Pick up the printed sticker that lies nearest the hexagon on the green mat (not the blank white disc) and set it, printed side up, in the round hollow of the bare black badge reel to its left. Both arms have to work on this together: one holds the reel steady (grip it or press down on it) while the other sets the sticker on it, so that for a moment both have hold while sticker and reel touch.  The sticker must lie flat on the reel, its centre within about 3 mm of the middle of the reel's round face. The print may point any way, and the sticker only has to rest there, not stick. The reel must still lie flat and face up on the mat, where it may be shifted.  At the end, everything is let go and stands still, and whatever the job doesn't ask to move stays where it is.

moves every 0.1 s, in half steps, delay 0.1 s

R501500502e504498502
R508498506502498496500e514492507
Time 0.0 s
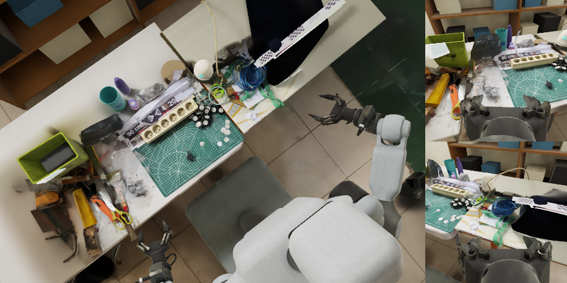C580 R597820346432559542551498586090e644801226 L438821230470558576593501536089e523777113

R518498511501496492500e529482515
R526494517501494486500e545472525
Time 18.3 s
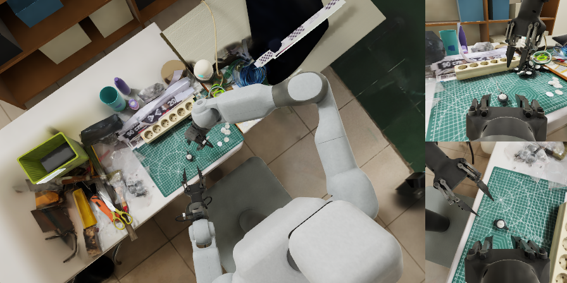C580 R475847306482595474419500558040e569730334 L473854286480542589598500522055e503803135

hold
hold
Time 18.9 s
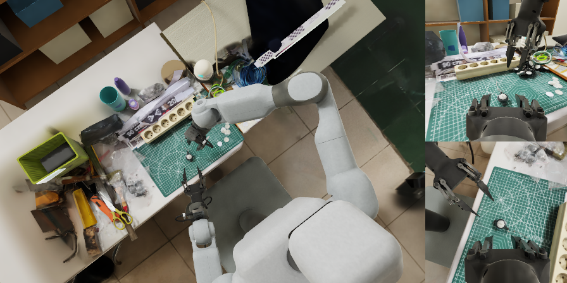C580 R475847306482595474419500558040e569730334 L473854286480542589598500522055e503803135

hold
hold
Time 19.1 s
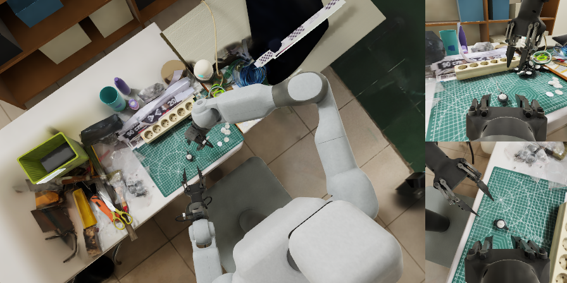C580 R475847306482595474419500558040e569730334 L473854286480542589598500522055e503803135

done
